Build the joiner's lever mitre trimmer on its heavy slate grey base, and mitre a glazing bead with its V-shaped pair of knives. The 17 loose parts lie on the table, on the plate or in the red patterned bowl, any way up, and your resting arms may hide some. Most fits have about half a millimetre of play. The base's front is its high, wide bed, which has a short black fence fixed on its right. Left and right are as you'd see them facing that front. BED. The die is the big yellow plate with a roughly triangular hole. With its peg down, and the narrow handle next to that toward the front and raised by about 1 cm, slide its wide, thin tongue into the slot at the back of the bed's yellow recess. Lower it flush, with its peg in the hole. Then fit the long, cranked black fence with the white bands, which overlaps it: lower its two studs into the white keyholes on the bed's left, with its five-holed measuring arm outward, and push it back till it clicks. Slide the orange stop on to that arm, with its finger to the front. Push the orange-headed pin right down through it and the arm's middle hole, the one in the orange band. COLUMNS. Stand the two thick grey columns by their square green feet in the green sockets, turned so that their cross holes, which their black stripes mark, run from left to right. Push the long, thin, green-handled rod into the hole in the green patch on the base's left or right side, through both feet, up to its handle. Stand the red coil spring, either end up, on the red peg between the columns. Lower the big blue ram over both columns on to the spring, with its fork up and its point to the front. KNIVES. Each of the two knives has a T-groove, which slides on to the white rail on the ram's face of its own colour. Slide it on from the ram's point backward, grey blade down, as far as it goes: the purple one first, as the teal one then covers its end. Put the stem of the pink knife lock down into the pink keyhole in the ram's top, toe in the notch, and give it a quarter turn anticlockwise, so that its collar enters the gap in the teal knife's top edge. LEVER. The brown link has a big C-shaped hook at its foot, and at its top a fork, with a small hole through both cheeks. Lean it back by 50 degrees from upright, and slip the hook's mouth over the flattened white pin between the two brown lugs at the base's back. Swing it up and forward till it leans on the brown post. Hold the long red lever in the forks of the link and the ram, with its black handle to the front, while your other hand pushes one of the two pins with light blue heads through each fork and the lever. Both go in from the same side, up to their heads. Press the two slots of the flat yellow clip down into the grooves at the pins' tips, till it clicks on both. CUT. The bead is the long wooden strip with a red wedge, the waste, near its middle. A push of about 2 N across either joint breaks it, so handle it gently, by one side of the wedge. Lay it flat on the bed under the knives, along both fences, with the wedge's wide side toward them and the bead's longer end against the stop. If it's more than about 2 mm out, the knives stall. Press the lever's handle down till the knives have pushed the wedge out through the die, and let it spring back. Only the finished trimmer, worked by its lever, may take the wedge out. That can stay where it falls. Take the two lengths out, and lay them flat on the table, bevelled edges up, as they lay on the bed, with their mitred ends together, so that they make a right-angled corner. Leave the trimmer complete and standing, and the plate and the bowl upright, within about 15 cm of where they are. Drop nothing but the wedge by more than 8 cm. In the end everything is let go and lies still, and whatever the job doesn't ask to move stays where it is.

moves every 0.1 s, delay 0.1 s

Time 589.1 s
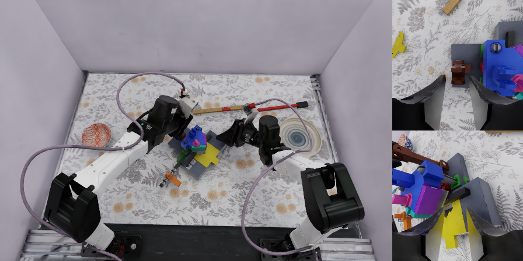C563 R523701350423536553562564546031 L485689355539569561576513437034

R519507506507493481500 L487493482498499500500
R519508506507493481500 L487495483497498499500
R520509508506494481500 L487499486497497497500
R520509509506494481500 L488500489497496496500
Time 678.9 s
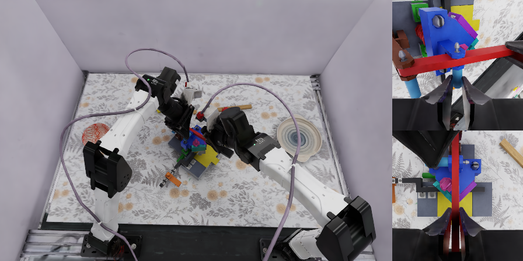C563 R508682336442565549562497578010 L492686342555583491567450446012

R496502501500499500515 L496500500500500500516
R495505502 L491501493496499502500
R495507504 L488502488494499504500
R496507504 L487503487494499505500
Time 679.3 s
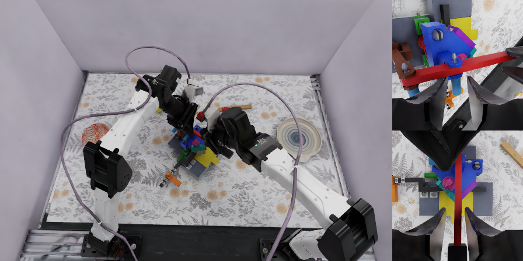C563 R508681336441565548562498579026 L495686345558581495565450442028

R496507504 L487503487494499505500
R496507504 L487503487494499505500
R496507504 L487502487494499505500
R496507505 L488501488494499504500
R497506505 L490500490495499504500
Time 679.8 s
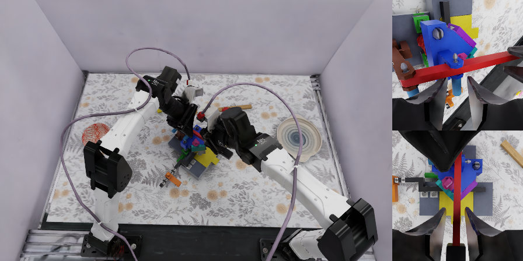C563 R508681335441565548562498579026 L494687344558581494565449443028

R498505505 L491499492497500503500
R499500505 L493499495498499503500
R499496504 L494500498
R499495503 L496501501
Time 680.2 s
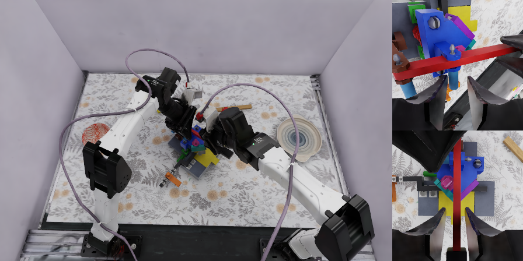C563 R508683336442566547562499579026 L493686341556582491566449445028

R499497502 L497502502
R500497502 L498502503
R500498501 L499502502
R500498500 L500501502
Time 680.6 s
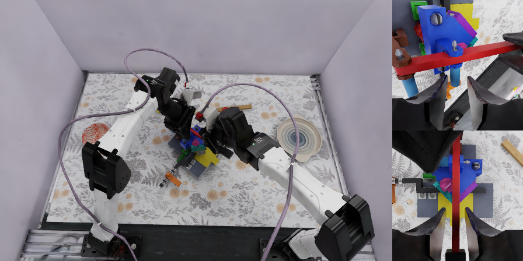C563 R508683337441565548562498579026 L492686341555583491567450446028

L501501501
L502500501
L502500501
L502500501
L501501501
L502500501
L502500501
L501500501
R502495499 L498497501500500500516
R505492499 L495493501500500500516
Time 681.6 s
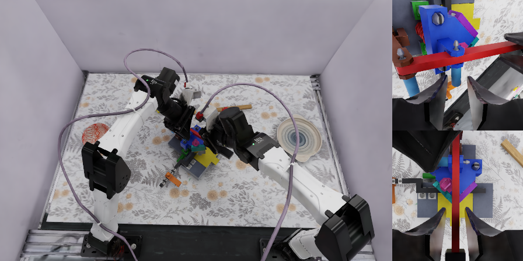C563 R508683337441565548562498579026 L492686341555583491568450446030

R507486497 L492488501500500500511
R508482493 L489483502
R510480491 L487482501
R512478489 L486485500
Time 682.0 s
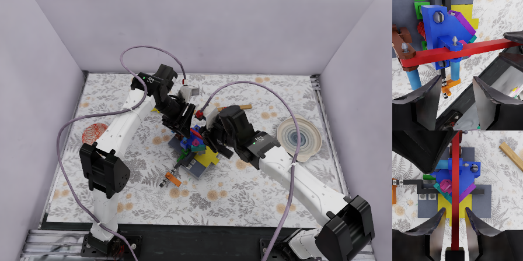C563 R508680337441565548562497579026 L490682342555583494568450446043

R512480489 L487491499497501502500
R511484488500498499500 L487496499497501503500
R508490486501496499500 L489501502497499504500
R506494485502494499500 L490505504497497506500
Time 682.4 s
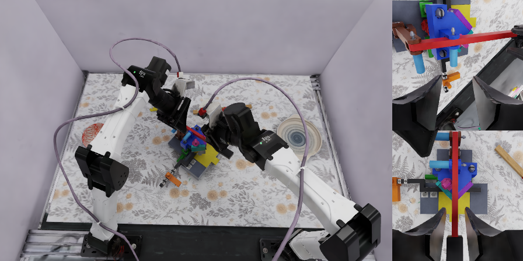C563 R509674335441563550562496579026 L487675343556583496568452445043

R505496484503493499500 L490506508499495507500
R504499482503491499500 L490506511500493508500
R504504480504490498500 L488507514500491509500
R504505480505488498500 L488506517501488510500
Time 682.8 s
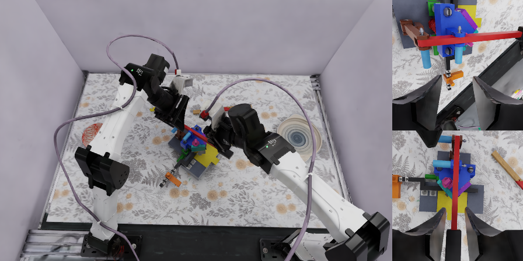C563 R510670334439561550558491581026 L485674345552585501572456446043

R503505480507487499500 L486508520501486511500
R502502480509486500500 L484510520501484511500
R501502480511485500500 L483511522501483512500
R500501480512485500500 L482513524502482512500
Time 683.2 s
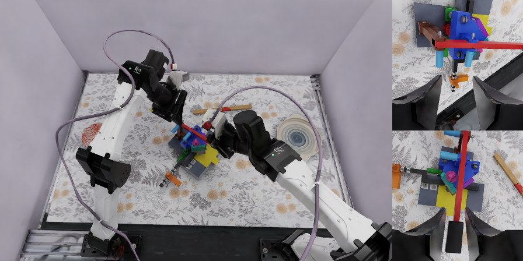C563 R512670329435559549550484585026 L483673350545589510580465452043

R499503480513485500500 L482514528503480512500
R498504479513484501500 L481517528503479512500
R497506478513484501500 L481518531504479512500
R497506479513484501500 L482519534505479512500
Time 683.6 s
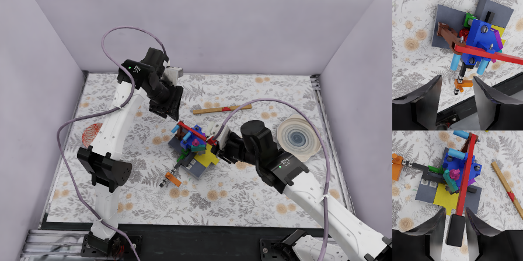C563 R514670325430553548540473588026 L479674355534592520590475464043

R497506479514484501500 L482521534506479511500
R497507479514484500500 L483523534506480510500
R497509478514484500500 L483525534506480510500
R497510478514484500500 L482525534507480510500
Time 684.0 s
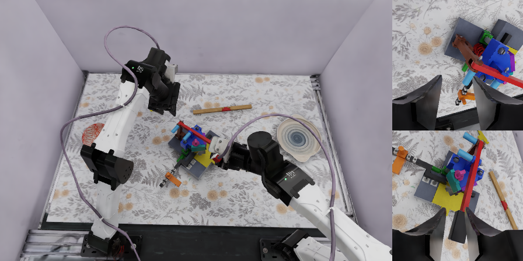C563 R514671320425547546529461587026 L475678362522593529596484479043

R497512478514484501500 L482530537508479509500
R497513478514485501500 L482537537507478510500
R497513478515485501500 L481541539509477509500
R497513478515485501500 L481540542512476509500
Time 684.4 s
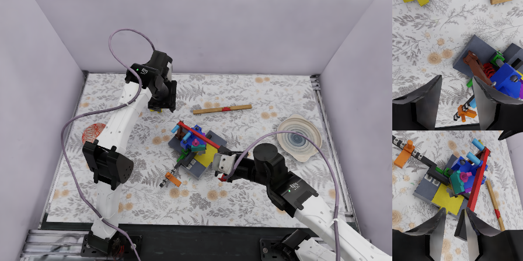C563 R515674315420542543519449584026 L472685369509592537600493494043

R496511482511488501500 L484534534510481507500
R497511483511488501500 L484531534512481506500
R497513482511488501500 L484532536514481506500
R498514483508490500500 L485530529511484505500
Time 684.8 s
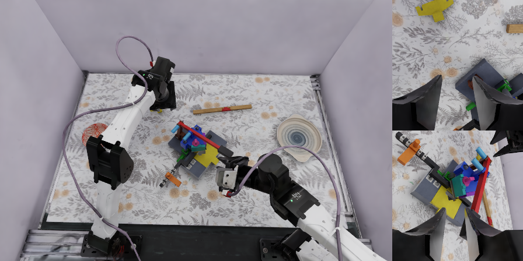C563 R515675312416536541512439578026 L469695377497590544599498510043

R498515483508490500500 L484529527512484505500
R497512484508491501500 L485525526513485504500
R498514485506492500500 L486523521511487504500
R498514485505492500500 L486519518511488503500
